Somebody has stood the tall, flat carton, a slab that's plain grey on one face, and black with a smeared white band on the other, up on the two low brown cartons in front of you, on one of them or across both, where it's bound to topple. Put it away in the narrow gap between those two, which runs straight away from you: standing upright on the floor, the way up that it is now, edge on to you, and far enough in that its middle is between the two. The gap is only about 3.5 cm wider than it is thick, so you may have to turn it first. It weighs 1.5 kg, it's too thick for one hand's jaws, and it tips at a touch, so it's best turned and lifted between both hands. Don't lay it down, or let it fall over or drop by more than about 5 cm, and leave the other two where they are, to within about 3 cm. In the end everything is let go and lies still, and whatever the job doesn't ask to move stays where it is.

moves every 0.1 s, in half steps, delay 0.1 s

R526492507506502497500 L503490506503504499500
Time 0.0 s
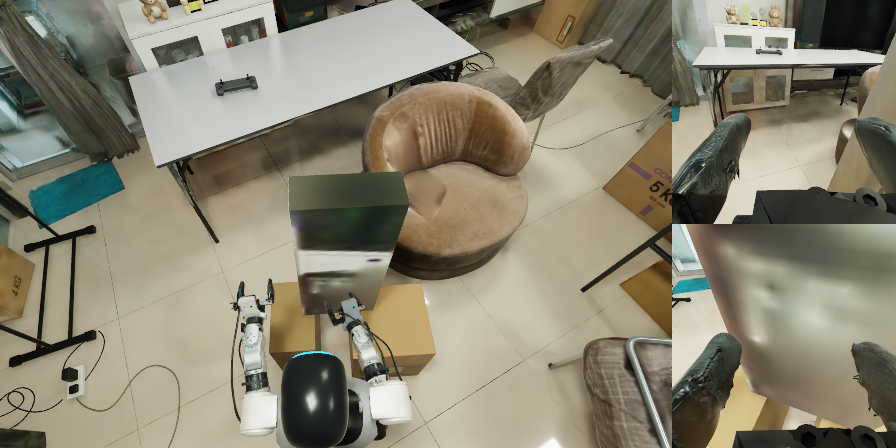C556 R491781361459528587591508540077e524753279 L429750364490503599599494510078e442755274

R553484515511502492500 L508480515506506501500
R572476518515502492500 L510472523509510500500
R578470519515504492500 L509472525509512500500
R577466518515504497500 L509472525509512500500
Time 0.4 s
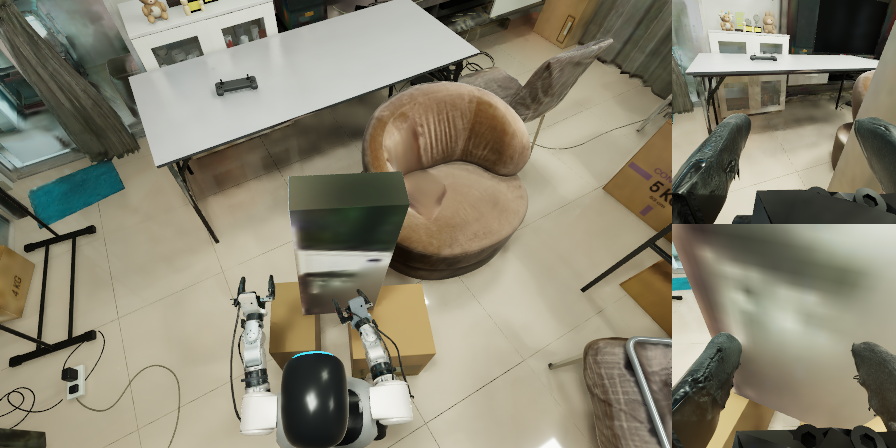C556 R501777364461523589591500541077e528752280 L431746368495499600600494504078e441754277

R580464515515504497500 L507472524507512499500
R581464513515506497500 L505470525507512499500
R582466512515506497500 L505470525507512499500
R580462515514506494500 L505472525507512499500
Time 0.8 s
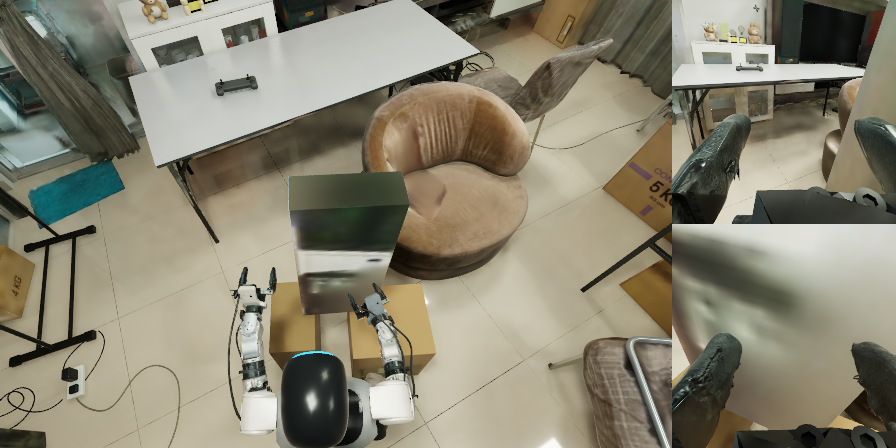C556 R513772366462517591592493539077e534751280 L433741372503494600600494497078e439753281

R583460519513506493500 L503470524507512499500
R580458520513504493500 L503470524509512500500
R579456521513506493500 L504468522507512499500
R580452524513506493500 L504468522507512499500
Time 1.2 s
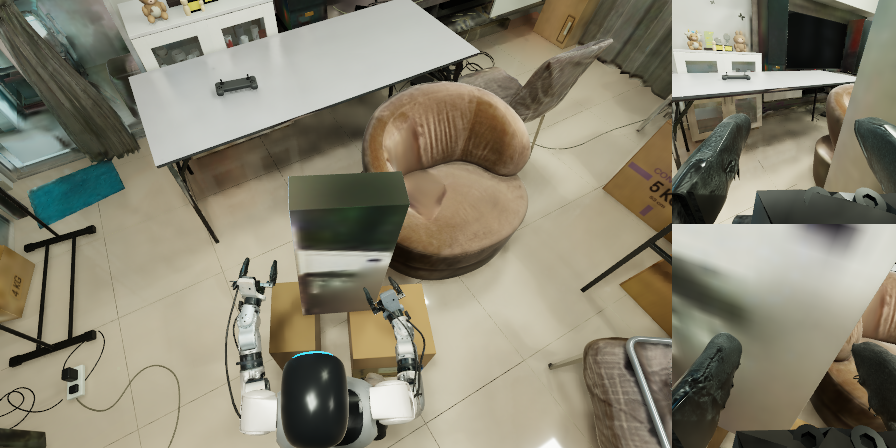C556 R525766369464512592591486538077e539749282 L435737376511490599599495489078e437751286

R579450526513506493500 L502466522507512499500
R579450526510508494500 L502470522507512499500
R580450524510508494500 L503466520507512499500
R580448524510508494500 L503466520508512498500
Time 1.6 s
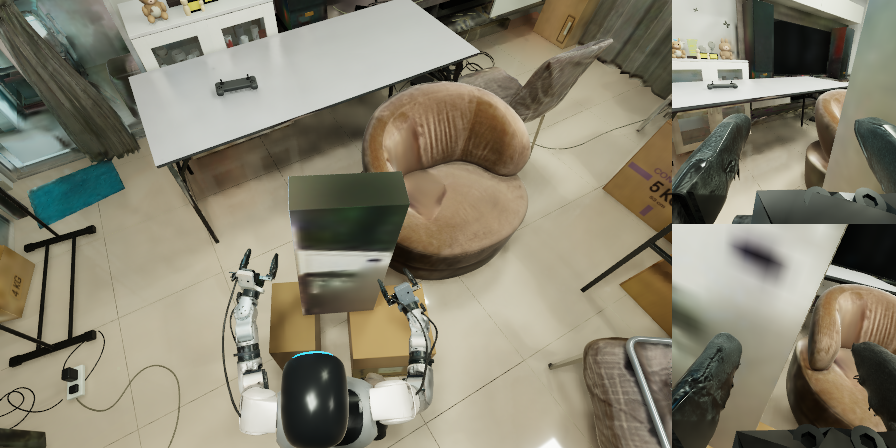C556 R538757374465508593591477536077e545745286 L437731380520486597598496480078e436748291

R576444527510510494500 L503464520508512498500
R573440529511512497500 L503462520508510498500
R570438530510512498500 L501462519507510499500
R556434536511510501500 L503460520507512499500
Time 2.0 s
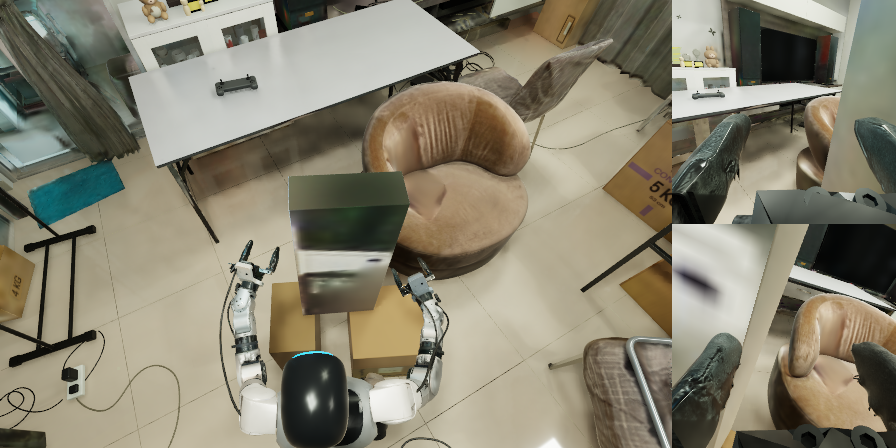C556 R547750378468505595591472532077e548741291 L438726384526483595596497473078e435745296

R542430540510508503500 L503460520507512499500
R533428545511506506500 L504460518506512497500
R531428544510506507500 L505458516506512497500
R527428544509508509500 L505456516506512497500
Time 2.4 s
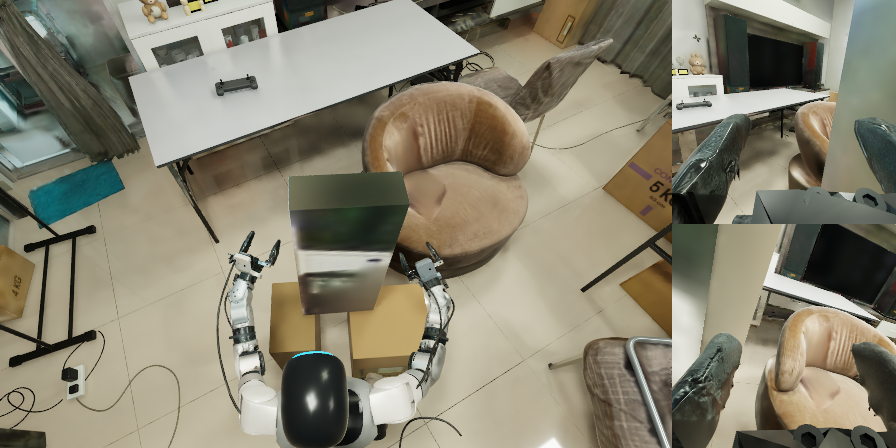C556 R551738386470499595591471528077e549736299 L440720387534480592594498465078e434741300

R524426540509508509500 L503456515508512498500
R520424540508506511500 L506458514506512497500
R515426535505506512500 L507458513505512498500
R514436530505506512500 L506460510505512498500
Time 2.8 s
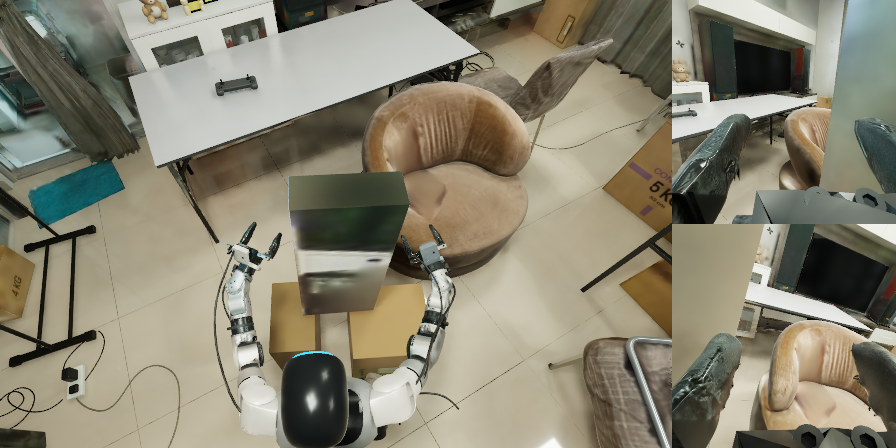C556 R552726394472493596593474525077e548729307 L442714390541477589591498458078e434736305

R514448521504504509500 L504468509505508498500
R512454515504504509500 L505472507504508497500
R508458511504502509500 L506472506504506497500
R504458509504500509500 L507472504504506497500
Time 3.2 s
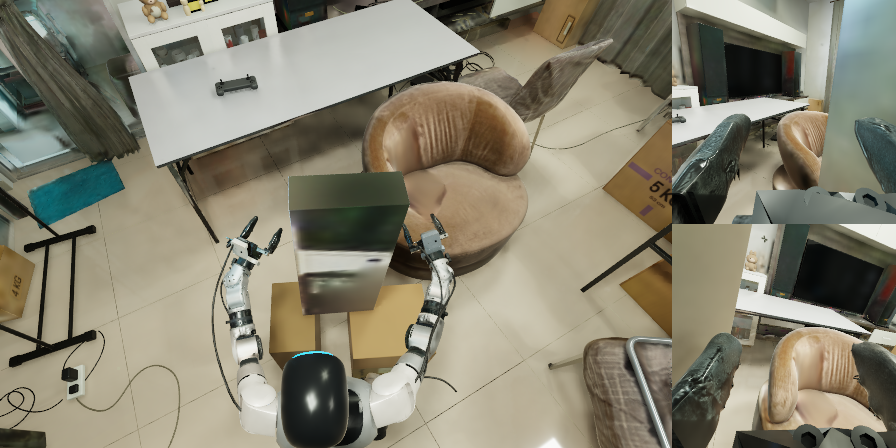C556 R552718398473491596594478524077e547724311 L443710392545476586588498453078e434732308

R505460507504500509500 L505476503503506499500
R507466504503500506500 L505478503
R507466504505502507500 L503478504
R507466504505502507500 L504478502504504497500
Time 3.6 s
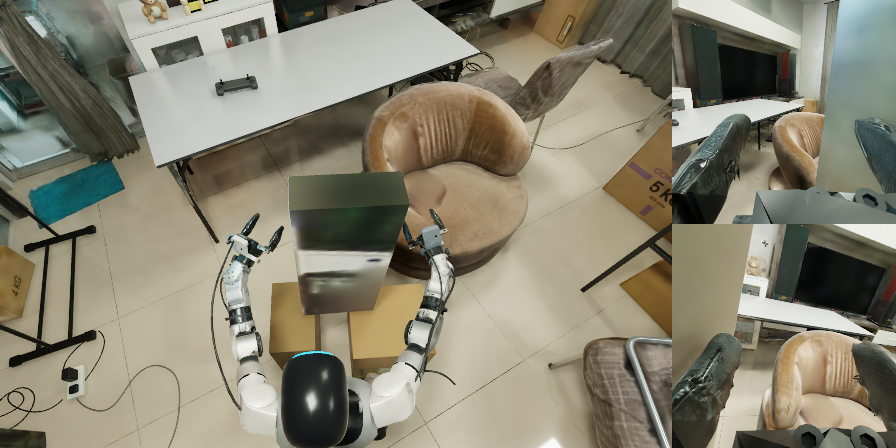C556 R551714400472489596595480525077e546721313 L445708392548476585587499451078e434730309

R506466506505500507500 L504478502
R507468504505500507500 L504478502
R508474502504502505500 L502478501
R510478498 L502480501
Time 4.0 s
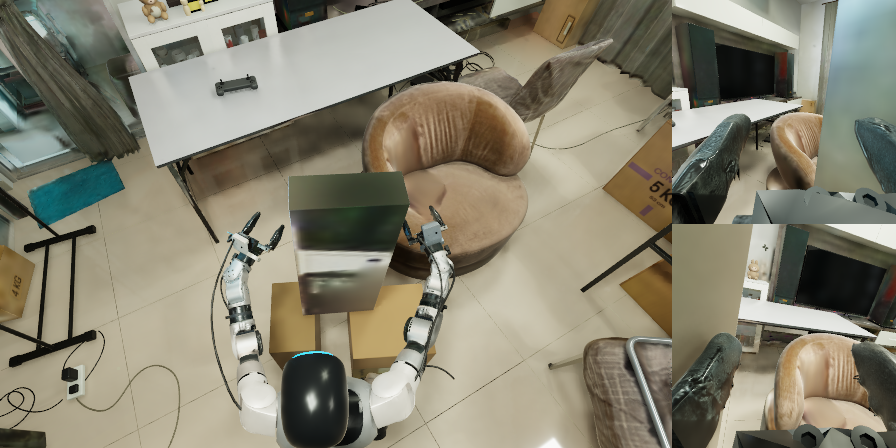C556 R550712401472488595595482526077e545719314 L445707393549476584586498450078e434729310

R510478498 L500484500
R510482498 L500484500
R510482498 L500482500
R510482498 L500482500
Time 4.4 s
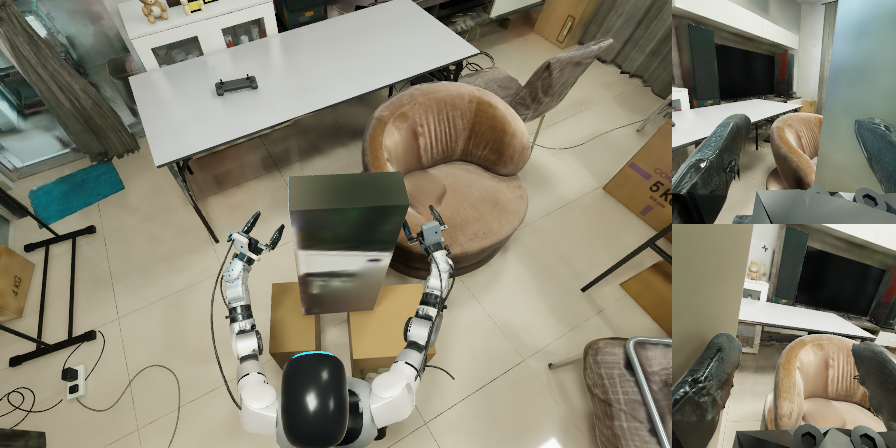C556 R551711400473488595595482525077e545719314 L446707393549475584586498449078e434729310

R507484499 L500486500
R504490500 L498492499
R503494499 L498496499
hold
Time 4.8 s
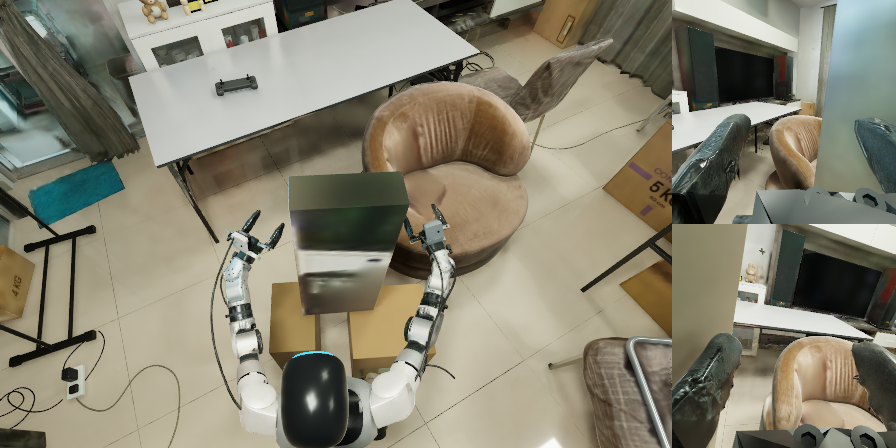C556 R552710400473487595596483524077e546719314 L446705393549474583586498449078e434729310

hold
hold
hold
R486498501498492504500 L519496503498506499500
R472492501498486508500 L537494506497512501500
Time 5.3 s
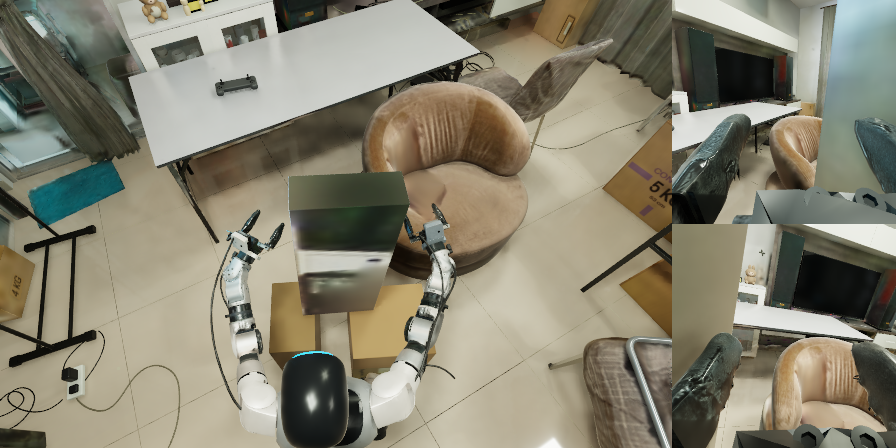C556 R551709400473486595596483524077e546719314 L446705393549474583586499449078e434728310

R465490502497482510500 L548498507496514500500
R462490500499482511500 L548506507493514501500
R457492500499482506500 L544510503495514502500
R455496499501484503500 L541512499496512503500
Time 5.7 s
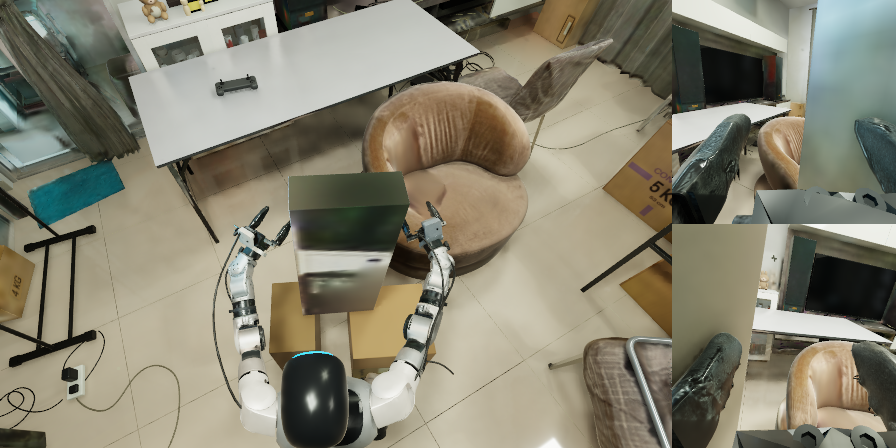C556 R547707400466485593594488532077e545718315 L452703394554474580582497443078e436726312

R453494500503484499500 L543512496496514503500
R442492499504482500500 L548510494498516504500
R446492499503482499500 L546510495498514504500
R440490498505478498500 L554510492498518504500
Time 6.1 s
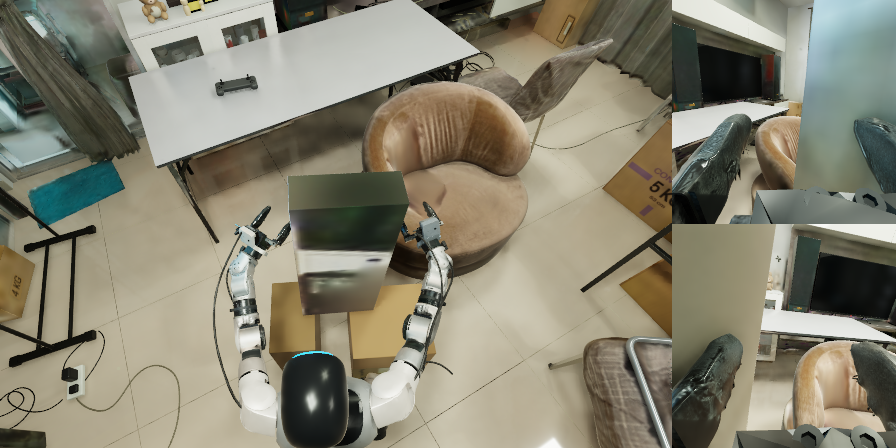C556 R545708401465486592593490534075e545718315 L453703394555474580582497443076e436726313

R433490498505476498500 L561512492498520504500
R431488498506474497500 L566512492498522504500
R432486496506476497500 L564512491497522505500
R428486496506474497500 L567514488495522504500
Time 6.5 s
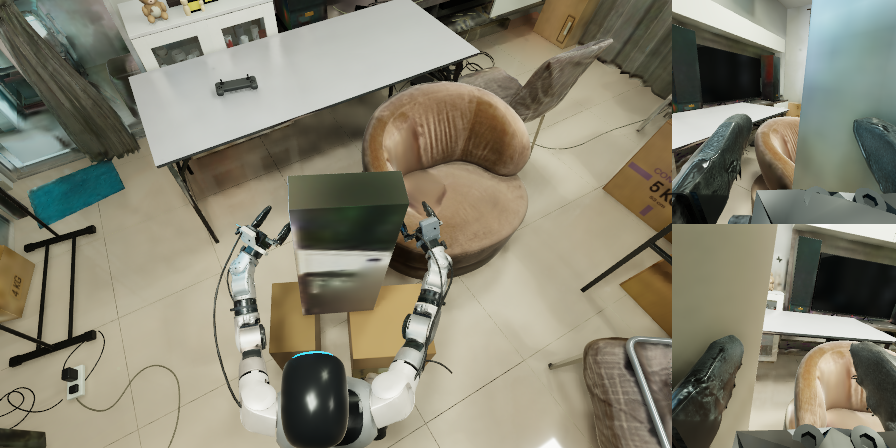C556 R545708401464485592593490535075e544718315 L453703394555474579582497442076e437726313

R421484495506472497500 L573514486497524505500
R417484495506470497500 L577514487497526505500
R410484495506468497500 L580514486497528505500
R410484495506468497500 L582514487495528504500
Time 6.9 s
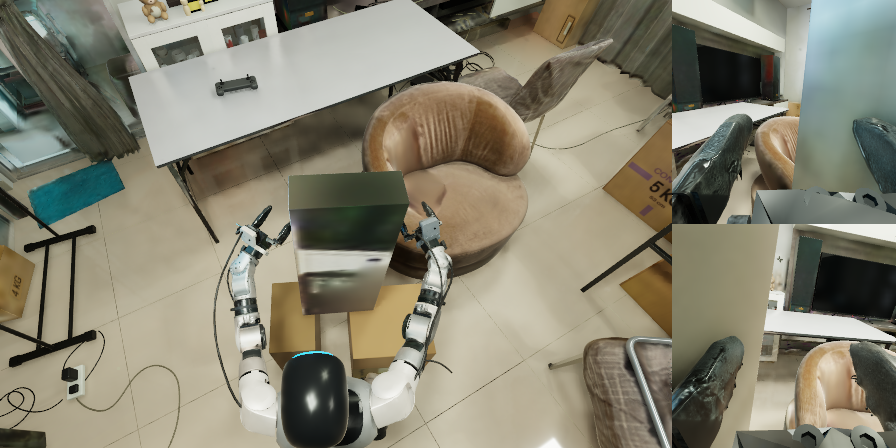C556 R545708401464485592593490535074e544717315 L454703394555474579582497442075e437725313

R411484493507468495500 L581514484495528504500
R412484494507468495500 L581514484497528505500
R412484494507468495500 L581512484497528505500
R413484493507468495500 L581514484497528505500
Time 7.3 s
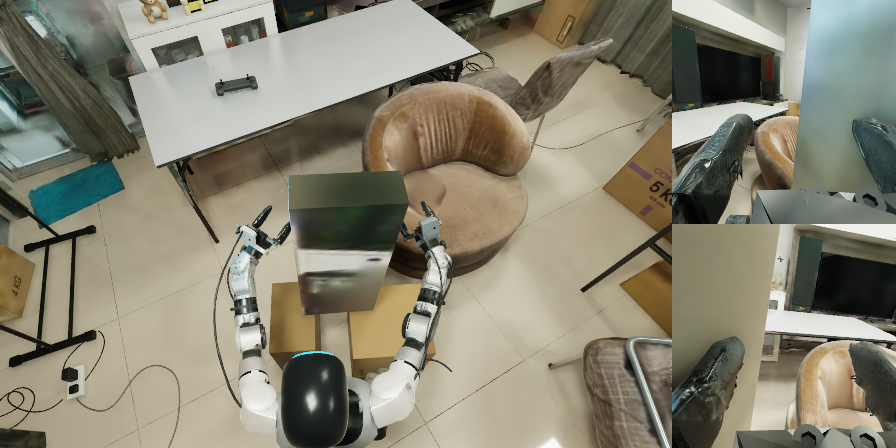C556 R545708401463485592593491536073e544717316 L454703394555474580582497443074e437725313

R413482493507470495500 L581514484497528505500
R413482493507470495500 L581514484497528505500
R413482493507470495500 L581514484497528505500
R413484493507470495500 L581514484497528505500
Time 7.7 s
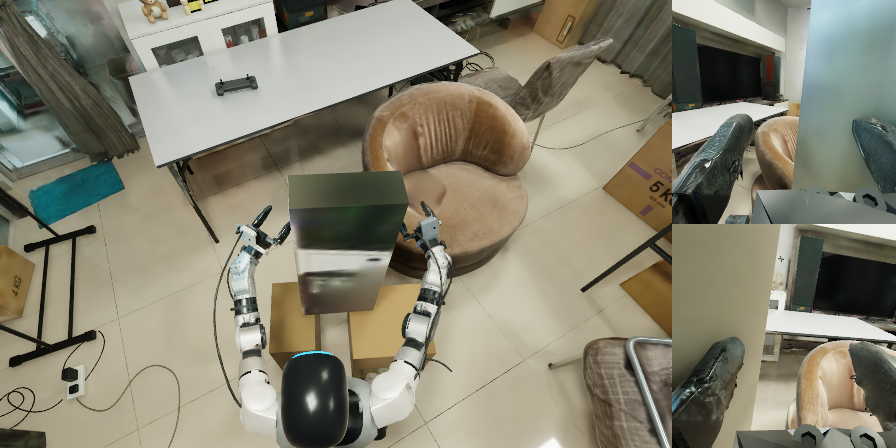C556 R544708401463486592593491536073e544717316 L453703394555474580582497443074e437725313

R415484494509470496500 L581514484497528505500
R415484494509470496500 L581514484497528505500
R415484494507470495500 L581514484497528505500
R415484494506470497500 L581514484497528505500
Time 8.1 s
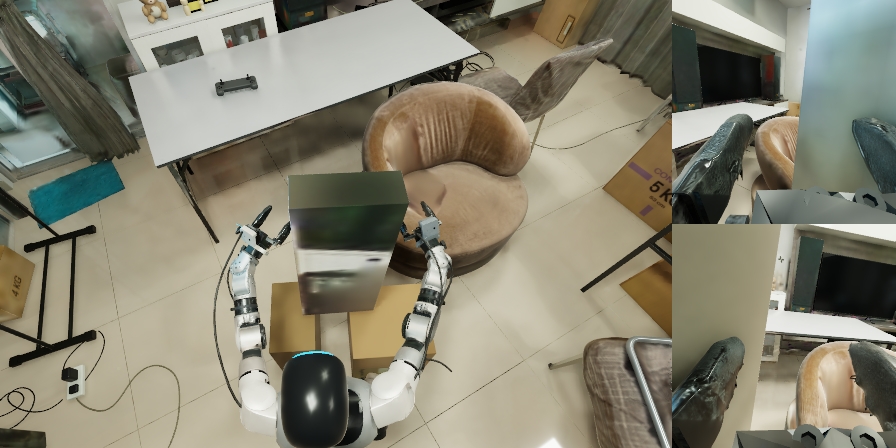C556 R544708401463485592593490536073e544717315 L453703394555474580582497443074e437725313

R412484494506470497500 L581514484497528505500
R415484494507470495500 L581514484497528505500
R415484494509470496500 L581514484495528504500
R414472495509470496500 L583498485500530504500
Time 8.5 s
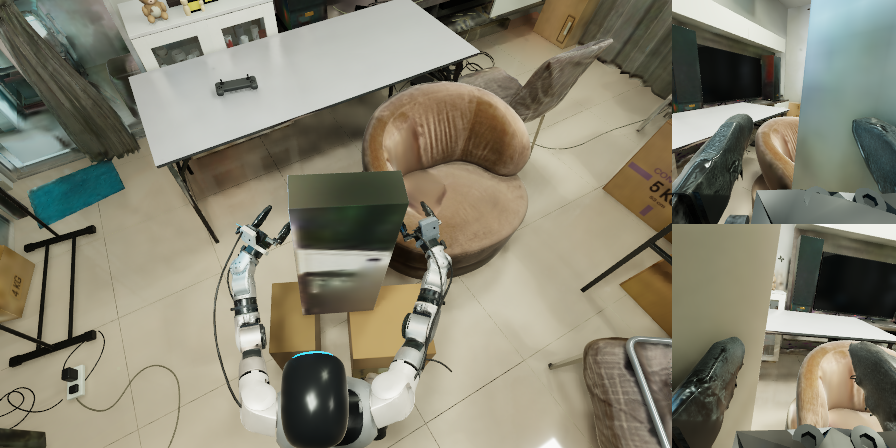C556 R544708401463486592593491536073e544717316 L453703394555474580582497443074e437725313

R414460495511470497500 L584482486504530502500
R414442495514468499500 L584466483508530502500
R414424491519468499500 L585448477514530503500
R420418480523468499500 L587438472515532501500
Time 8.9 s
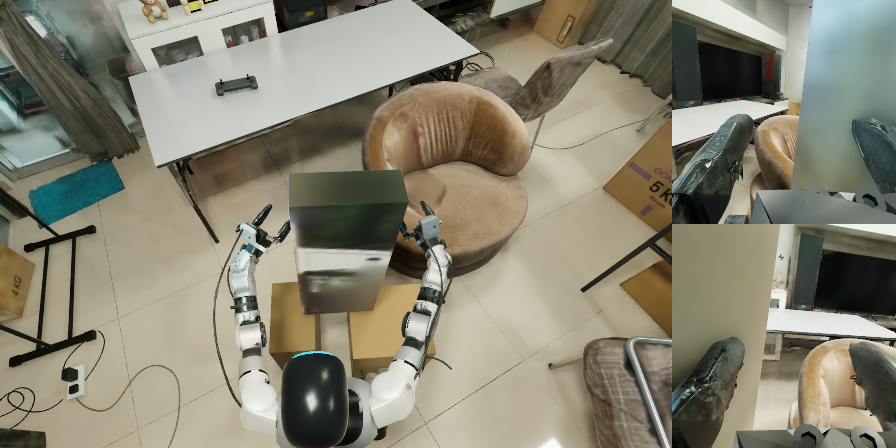C556 R544707401463487592593493536073e544716316 L453703396555475580582495443074e437723314

R423412471525466500500 L589432468518532500500
R431416455527460505500 L593430465519534499500
R438422442528456508500 L596428465520536497500
R447430425529452509500 L599432462518540496500
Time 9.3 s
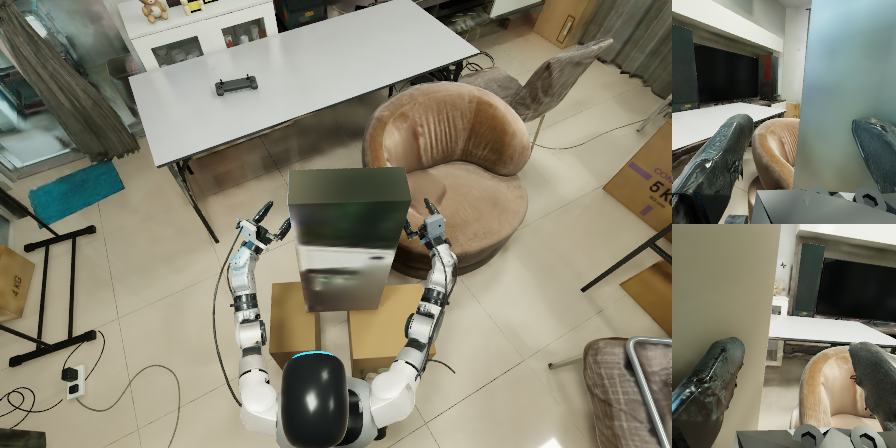C556 R546701398461482590592493538073e546717314 L455698395556474578581496441074e437722315

R452434416528450510500 L600434460518540496500
R456440409529450513500 L603442459516542499500
R462444405529452518500 L606448459515544501500
R456448425527458512500 L598458461512540502500
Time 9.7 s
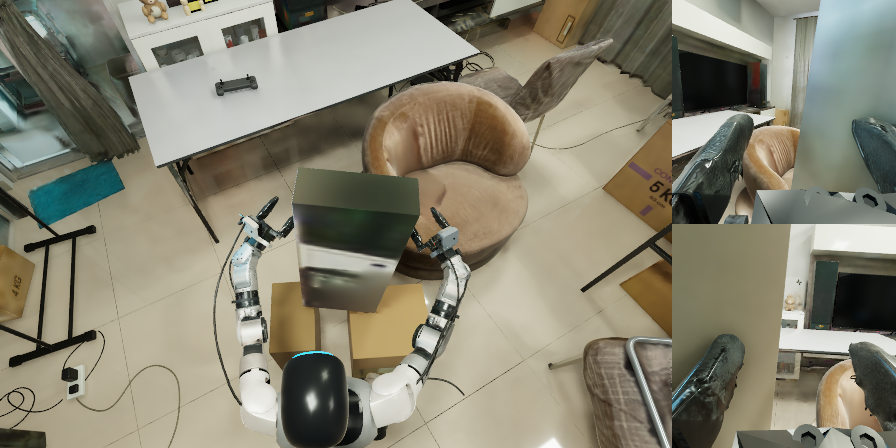C556 R550699385451472583586500551073e551723307 L460692394562470572575496434074e439719316

R461454425527460514500 L603466459513542505500
R467462417527462517500 L608470458514544507500
R469468427524466515500 L606470459514542507500
R466470423525466518500 L606468454516542508500
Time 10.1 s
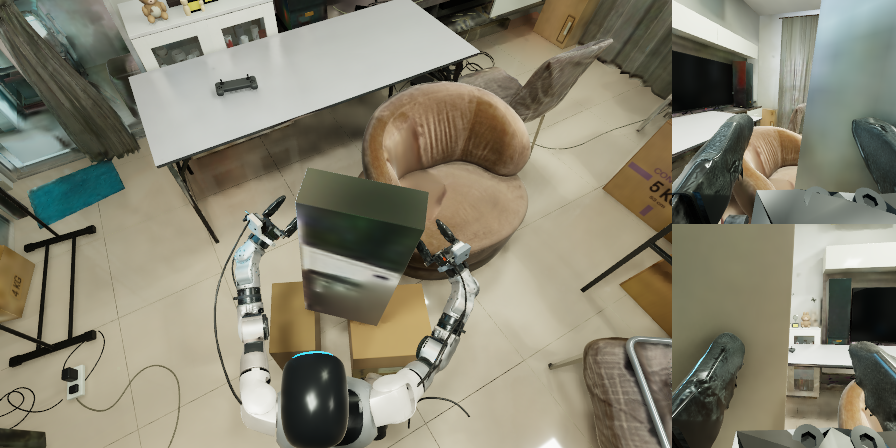C556 R552698376448462576581504558073e553728302 L464692393567471568570496429074e440717317

R471476417525468520500 L612466451518544509500
R468478431522472514500 L607466452516540508500
R468478433522472514500 L605468451516540508500
R470484428523472517500 L614472447518542509500
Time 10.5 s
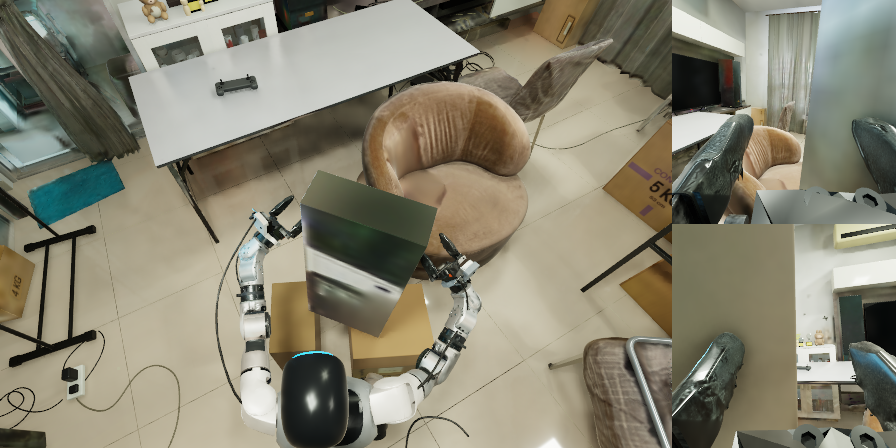C556 R553698364448448568575510565074e553735295 L470691392572472563565498424074e442715318

R474496421523474517500 L622476445518544509500
R471496430520478513500 L616478444520542509500
R470492450518482505500 L606476445519540508500
R469494461515484501500 L599476446519538508500
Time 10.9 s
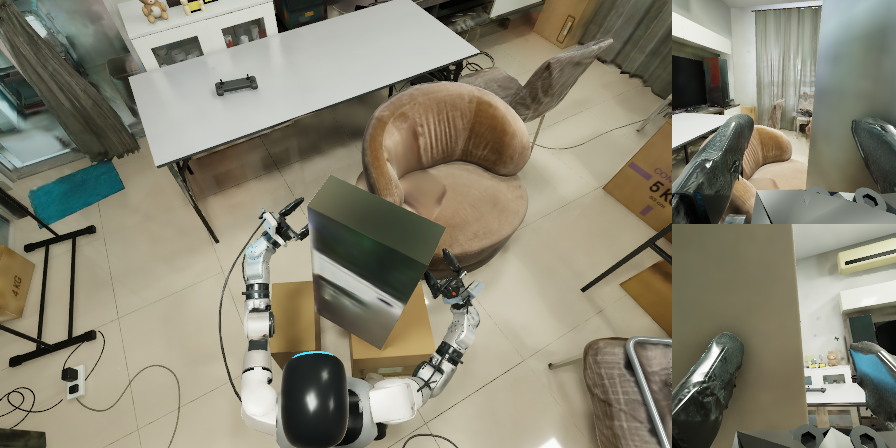C556 R554699352452435559570511570074e551740289 L477693390578473557559500420074e444714318

R471500469509484500500 L597476445519536508500
R471508473507486499500 L594474446520536506500
R471506482504486497500 L589470447520534504500
R470506489504488497500 L586472448519534503500
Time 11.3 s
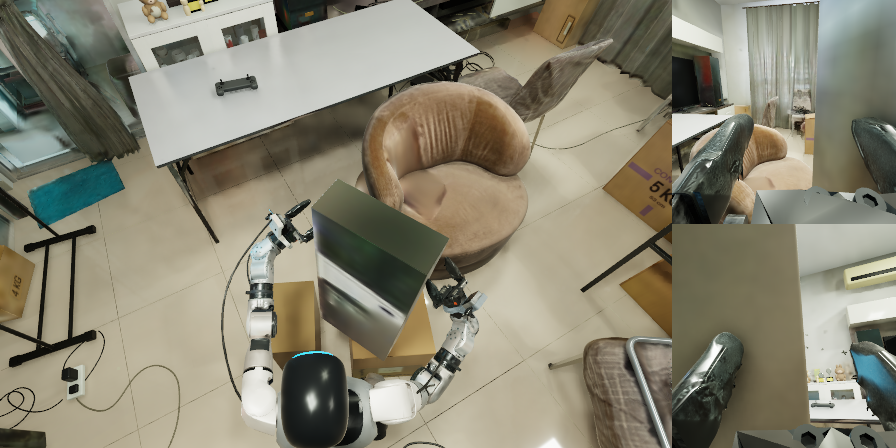C556 R554699347453430553568509573075e549742286 L480695390580474554557502418074e445714318

R472506490502490496500 L587472447518534505500
R473508490502490496500 L585474446518534505500
R472508494502490496500 L585474446518534505500
R471510498500490496500 L582476448518534505500
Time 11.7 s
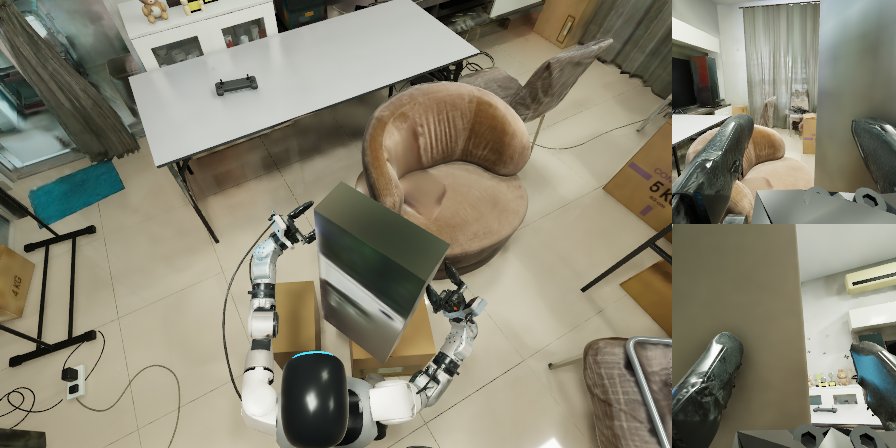C556 R554700344454428552567509573075e548744285 L482696389580474553556503417073e446714318

R472512501498490495500 L579478449516532504500
R471510503499490493500 L578478451516532504500
R472508506498490495500 L577470448516532504500
R473506508497492494500 L576470450516532504500
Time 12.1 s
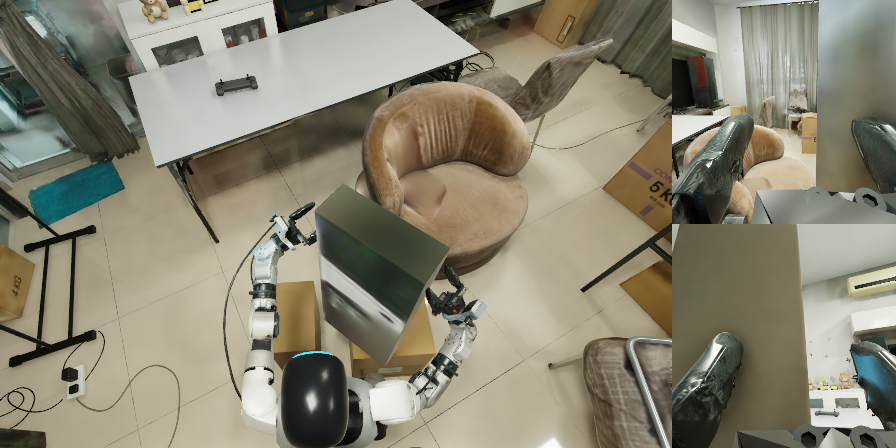C556 R554701343454427550567508574075e547744285 L482698389581474552555504417073e446715318

R474506511497492494500 L575466449517530502500
R474506511497492494500 L574468451517530502500
R472506510495492493500 L575466452516530504500
R472506510494492494500 L575468452514530503500
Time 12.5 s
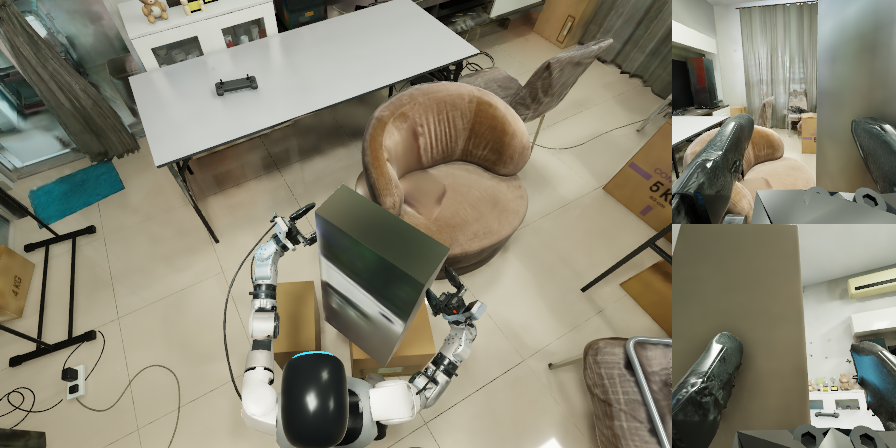C556 R554701343454426550567508574075e547744284 L483698389581474552555504417073e446715318

R472504510495490493500 L575468452514530503500
R472504510497490494500 L574466451517530502500
R472504510497490494500 L574466451517532502500
R472504510497490494500 L574468451517532502500
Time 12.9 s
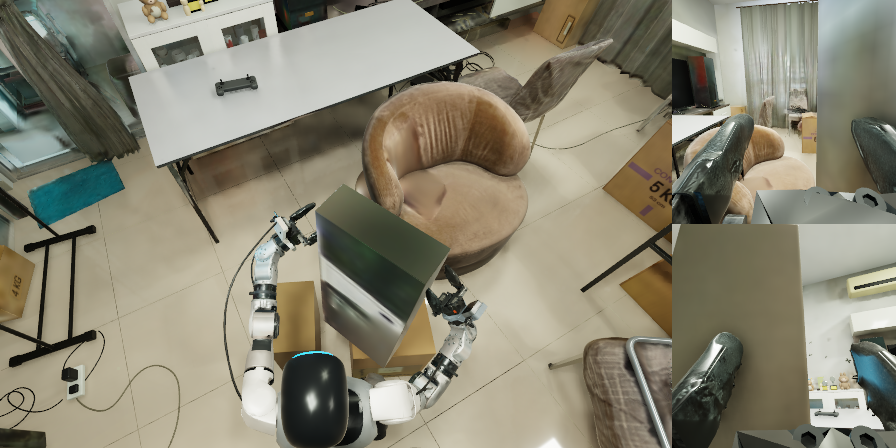C556 R554701343454427550567508574075e547744284 L483698389581474552555504417073e447715318

R472504510497490494500 L574468451514532503500
R472504510497492494500 L574466451514530503500
R472504510497492494500 L574464451517530502500
R471504512495492493500 L574464451517530502500
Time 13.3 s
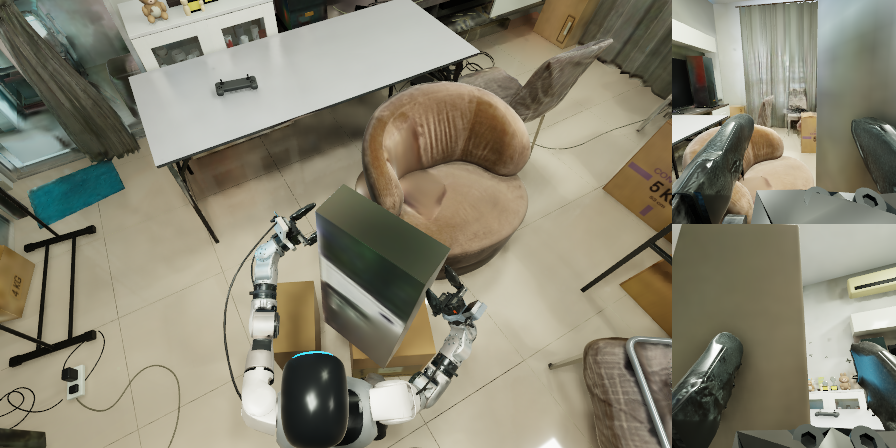C556 R554701343454426550567508574075e547744284 L483698389581474552555504416073e447715318

R471504512495490493500 L573466452517530502500
R472504510495490493500 L574466451516530504500
R472504510497490494500 L574466451514530503500
R472504510497492494500 L574464451517530502500
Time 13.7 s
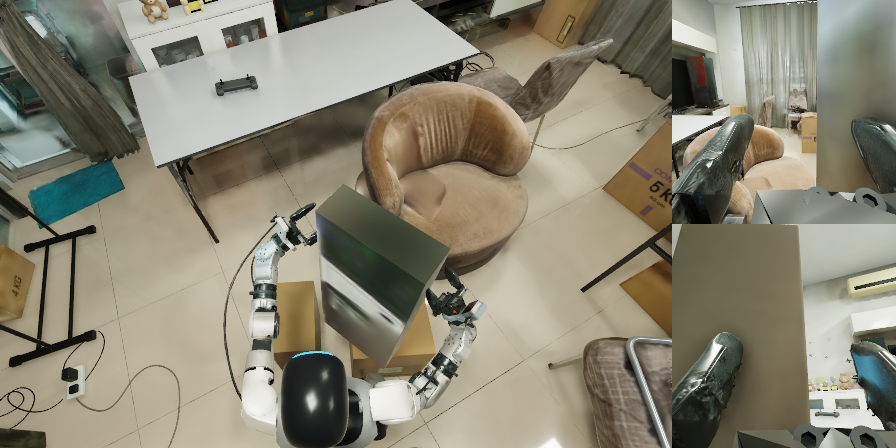C556 R554701343454426550567508574075e547744284 L483698389581474552555504417073e447715318

R472504510495492493500 L574466451517532502500
R471504512495490493500 L574468451515532501500
R472504510497490494500 L574468451514530503500
R472504510497492494500 L574464451517530502500
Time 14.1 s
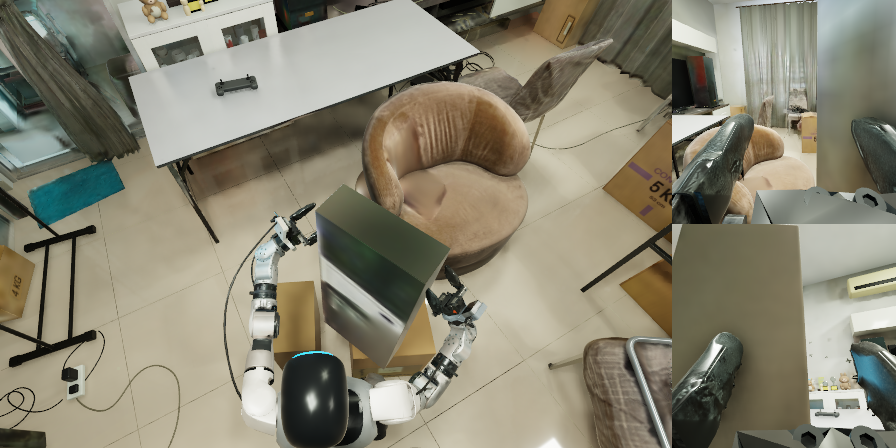C556 R554701343454426550567508574075e547744284 L483698389581474552555504417073e447715318

R472504510497492494500 L574464451517530502500
R472504510495492493500 L573466452517532502500
R472504510495490493500 L574466451517532502500
R472504510495490493500 L574466451514530503500e523492503
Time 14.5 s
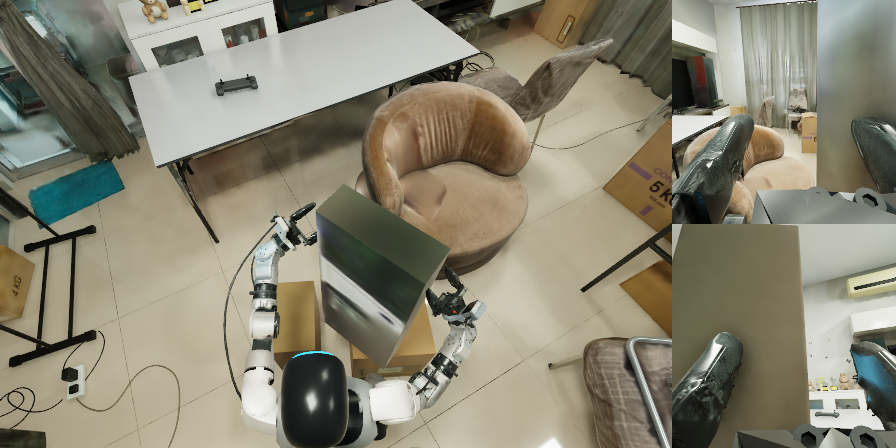C556 R554701343454426550567508574075e547744284 L483698389581474552555504416073e447715318

R472504510497490494500 L572466450515530501500
R472504510497492494500 L574466451515530501500
R472504510497492494500 L574466451515532501500
R472504510497492494500 L574466451515532501500
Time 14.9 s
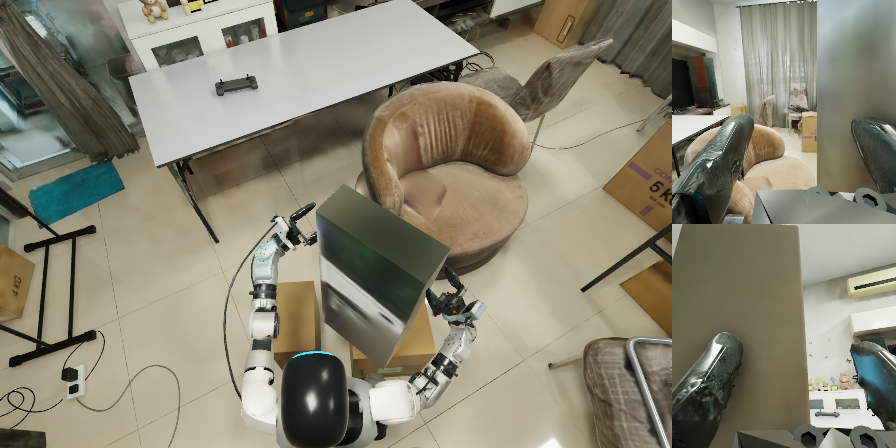C556 R554701343454426550567508574075e547744284 L483698389581474552555504417073e447715318

R474510511495492493500 L575470452514532503500
R477516510495494493500 L580472452514532503500
R478524511497496494500 L582478453513530505500
R479530509497498494500 L581486454511530508500
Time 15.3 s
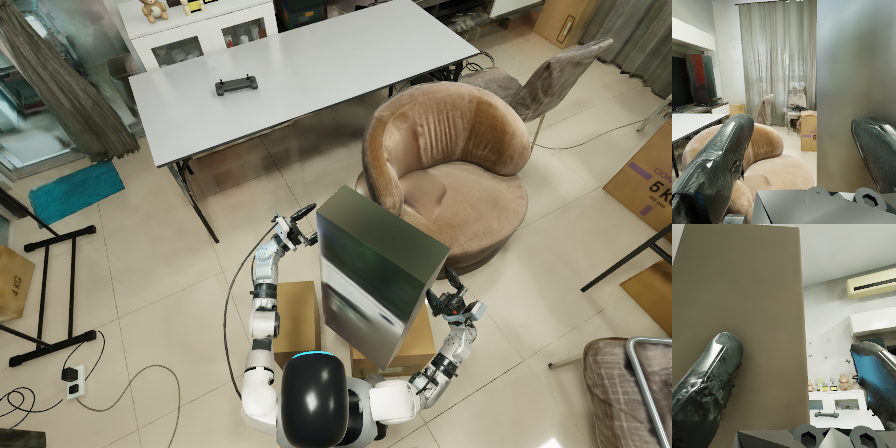C556 R555701343455426550567508573075e547744284 L483699389582475552555504416073e447715318

R478532511496498491500 L580488456509528509500
R478528511496498491500 L581494457509528509500
R478524511496496491500 L581490457510528507500
R477522510496496491500 L581488454510530507500
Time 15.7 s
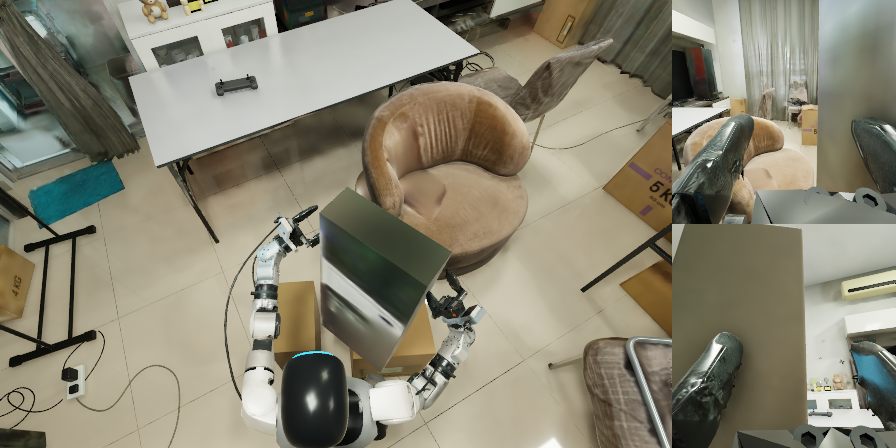C556 R556706342457426551570508571075e546745284 L485702390582480553555504417073e447716318

R475520509495494493500 L578490455508530506500
R474520511495494493500 L575492456508528506500
R472516510493492492500 L571494456506528506500
R470516509493492492500e506500489 L569498455506528506500
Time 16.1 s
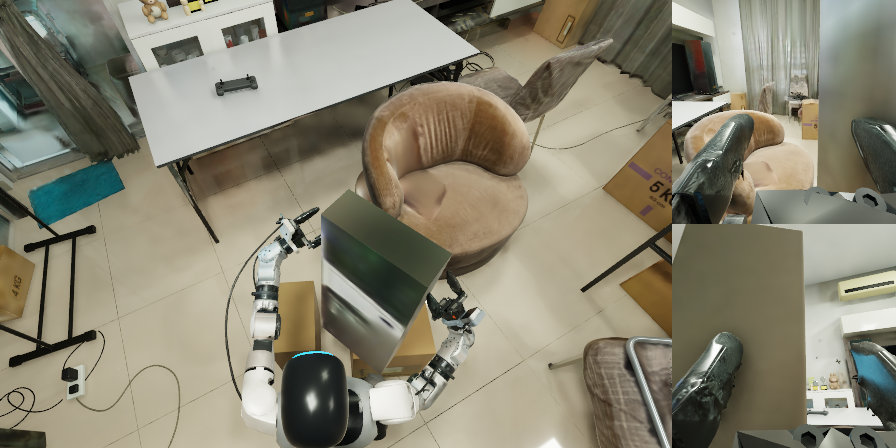C556 R556707342457426552571508570075e545746283 L485704390582482554556504417073e447717318

R466518505493492492500e504502484 L564502452504528505500
R462516503492490494500 L558502449502528505500
R462516503491490495500 L557504451502528505500
R466516505491490495500 L561504453500530504500
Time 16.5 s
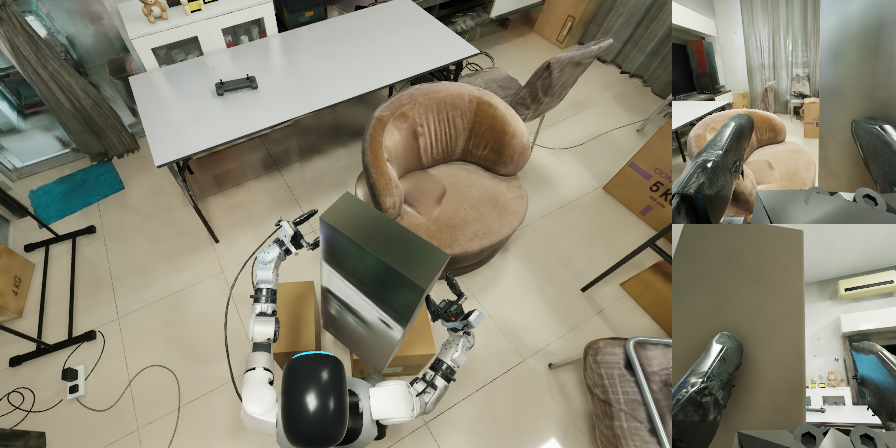C556 R555708341457427553572507569075e546746281 L484705389582483555556504418073e446720317

R467518503493490496500 L561504453501530503500
R466518500491490495500 L558508449501530503500
R464518499491490495500 L557508449501528503500
R469518504491490495500 L560508455499528502500
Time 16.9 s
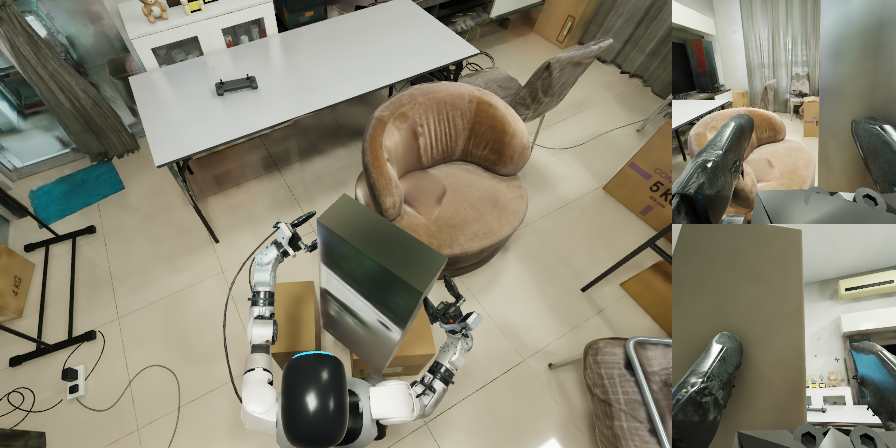C556 R554708340457427553572507569076e545746279 L482705387582484555556505417073e444722316

R471518507491490495500 L564506459499530502500
R475518509490490497500 L566506460499530502500
R475518509491490495500 L566506460499530502500
R475518509493490496500 L566506460499530502500
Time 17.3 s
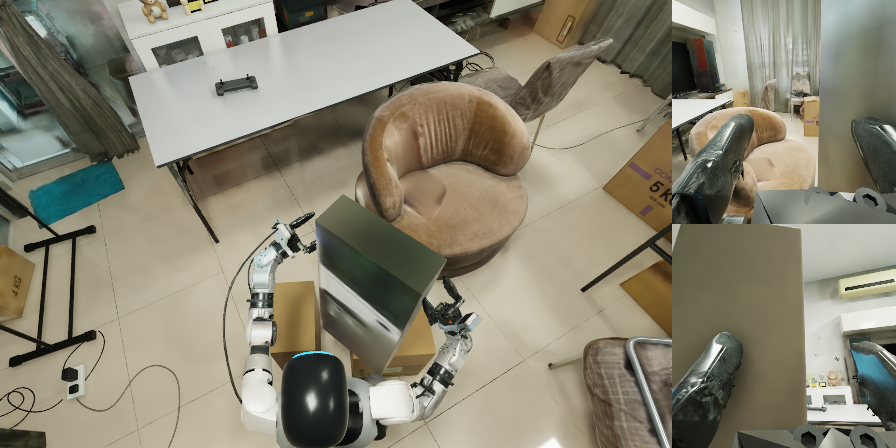C556 R554708339457427553572507569076e545747279 L482705387582484555556504418073e443723316

R475518509493490496500 L566506460499530502500
R475518509491490495500 L566506460501530503500
R475518509491490495500 L566506460501530503500
R475518509491490495500 L566506460501528503500
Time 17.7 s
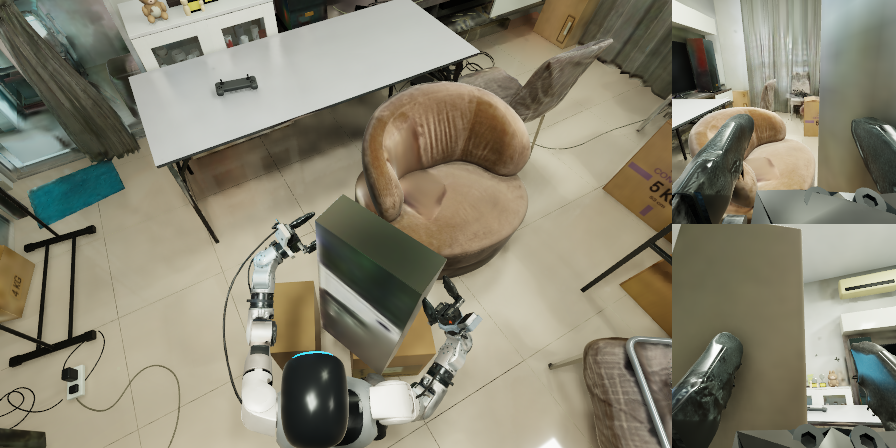C556 R554708339457427553572507569076e545747279 L482705387582484555556504418073e443723316

R474514511493490496500 L569490455504532500500
R473510513493490496500 L573476452508534498500
R473500513495490497500 L575458449512536495500
R474492511497490496500 L576440445517536493500
